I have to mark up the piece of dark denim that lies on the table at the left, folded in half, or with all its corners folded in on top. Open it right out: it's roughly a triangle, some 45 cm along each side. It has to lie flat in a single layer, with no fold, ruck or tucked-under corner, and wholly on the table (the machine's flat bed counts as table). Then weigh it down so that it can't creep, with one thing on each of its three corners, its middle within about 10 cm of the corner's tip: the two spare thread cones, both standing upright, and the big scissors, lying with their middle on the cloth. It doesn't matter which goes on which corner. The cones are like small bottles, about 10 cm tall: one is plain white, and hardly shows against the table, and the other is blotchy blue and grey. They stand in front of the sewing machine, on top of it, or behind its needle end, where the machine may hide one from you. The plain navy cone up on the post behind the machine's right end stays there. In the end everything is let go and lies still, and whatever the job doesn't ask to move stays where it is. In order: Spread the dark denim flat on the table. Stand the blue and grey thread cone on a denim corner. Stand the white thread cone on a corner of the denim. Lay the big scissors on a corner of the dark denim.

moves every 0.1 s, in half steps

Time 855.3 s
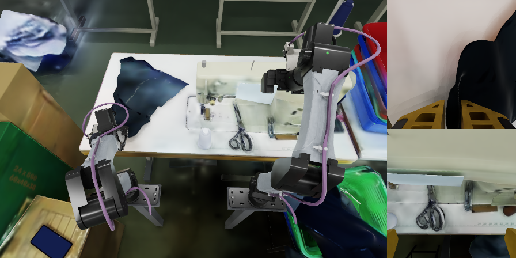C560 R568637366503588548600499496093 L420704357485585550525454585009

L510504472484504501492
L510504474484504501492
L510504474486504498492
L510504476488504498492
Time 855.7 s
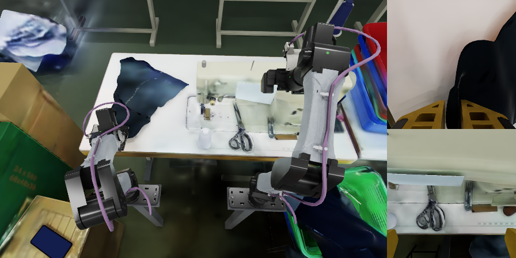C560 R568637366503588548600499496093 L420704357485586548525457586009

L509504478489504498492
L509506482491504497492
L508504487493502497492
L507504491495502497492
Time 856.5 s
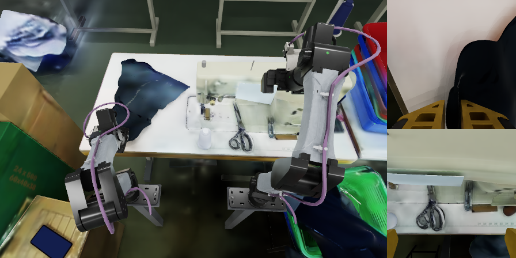C560 R568637366503588548600499496093 L421705354486589544526461588009

hold
L500500502500500500531
L500500502500500500531
L499498506502500500523
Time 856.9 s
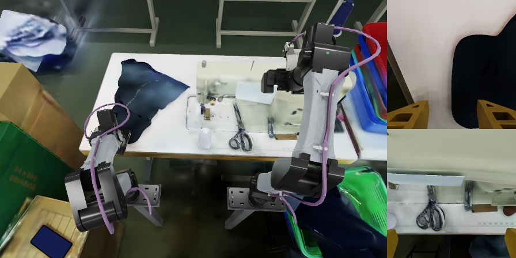C560 R568637366503588548600499496093 L422706352487591540527464589038

L494492515508498501500
L494492515508498501500
L494492515508498501500
L494492515508498501500
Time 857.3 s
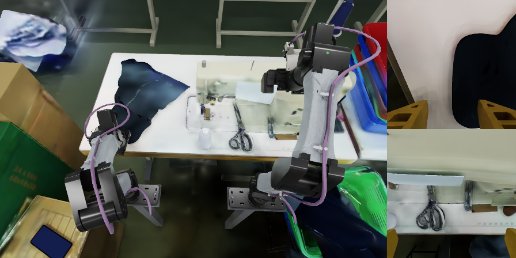C560 R568637366503588548600499496093 L422706352487590541527464589039

R493506497502498500500 L496462511508498501500
R487514494504494501500 L499434506506498501500
R480520491506492501500 L502408500506498501500
R481508495508492501500 L504426489
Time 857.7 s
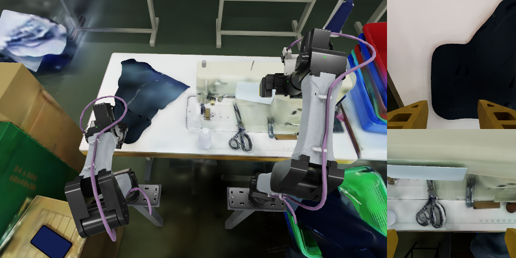C560 R567640364502589545600500497093 L421695356485587547528458586039

R473506496514488502500 L524454496498510500500
R467512497517486503500 L540478508498522502500
R461522494517484503500 L552484534505534507507
R459518497519482503500 L551486554512538510507
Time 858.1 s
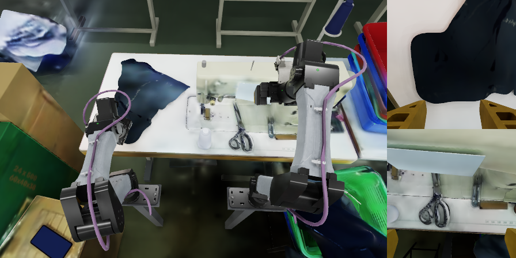C560 R562645361499588548600501502093 L427691358491586550539457581044

R470506505519486503500 L532488549512528510500
R470508505519486503500 L531482564520530513500
R468510505519484503500 L535474577527534514500
R470510503515486504500 L531476568522530511500
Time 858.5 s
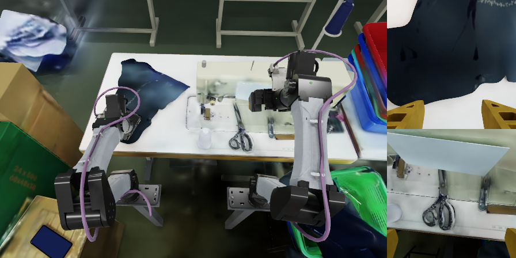C560 R559649360495586551600502507093 L433692366496584554554456572046

R470508501517484503500 L534476573524532512507
R466510504519484503500 L540470583528536512507
R470510503517486503500 L536470571526530510500
R468510501517484503500 L539466579528534510500
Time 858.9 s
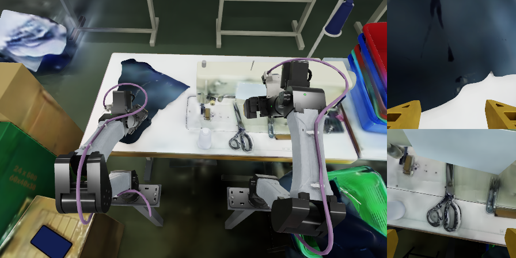C560 R555652358491584554599502512093 L438692374501580560566455560052

R468510503517484505500 L544464584530538511500
R470508503515486504500 L538468573528532508500
R468508501517486503500 L543468576528536510507
R466510502519484503500 L548464583530540509507
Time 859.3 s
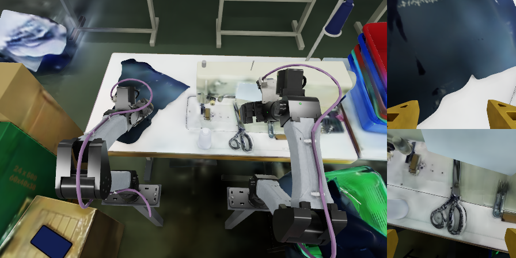C560 R551656357488582556598503518093 L443691383508576565576454545057

R472508503515488504500 L542468572528534508500
R470510503515488506500 L547466575530536509500
R466510504517486505500 L551464579532540509500
R470510503515488506500 L546466570528534508500
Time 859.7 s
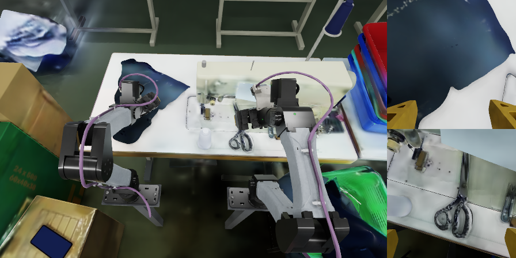C560 R547660355484580558597502524093 L449691393517571568584454527059

R468508501517488507500 L549464575528538508507
R466508504517488507500 L553464578530542509507
R470508503515490508500 L547468567528536508500
R468508501515490508500 L554470568528540508500
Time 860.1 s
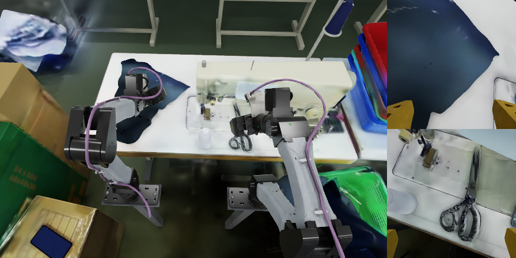C560 R544664353480577560595502530093 L454690403526567570589456509065

R466510502518488509500 L558468570530544509500
R470508503515490508500 L549470563526536508500
R470508501515490508500 L553470562528538508507
R466508504517490507500 L557472562528542510507
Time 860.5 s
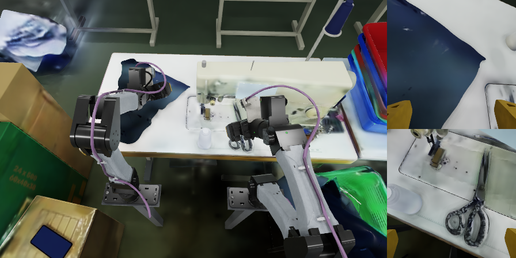C560 R540667351475575561594502535093 L460688412535562570591459490070

R461516498518488509500 L566476570530550511507
R461520496517488507500 L570476570532554511500
R464518500519490507500 L573478565532556511506
R464516502519490507500 L575478563532556511500
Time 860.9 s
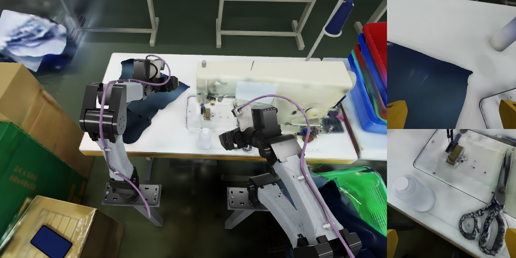C560 R533673348467572561589503545093 L469687423548557567588467465078

R470512505519492507500 L583480559532554511506
R473508506519494507500 L588486555528552510500
R477502510519496507500 L582492541522544509500
R475506506517496507500 L582500533520544509500
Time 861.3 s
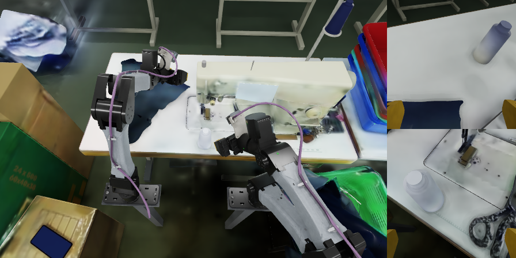C560 R529677346461568562586503551093 L480684434560550562578478442083

R473508506519496507500 L585508525516544512500
R477504508517498507500 L569514515510536509500
R479502507517498507500 L570518509508536509507
R480500511517500507500 L565522503508536509507
